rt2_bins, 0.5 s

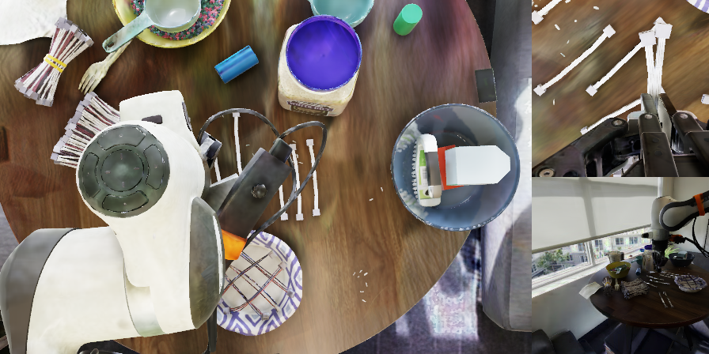R 642 55 96, 1 0 -100, -84 54 -1, 8. Camera 614 -64 852, 5 3 -100, 0 -100 -3

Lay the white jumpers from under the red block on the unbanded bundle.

0 157 178 129 129 129 137 254
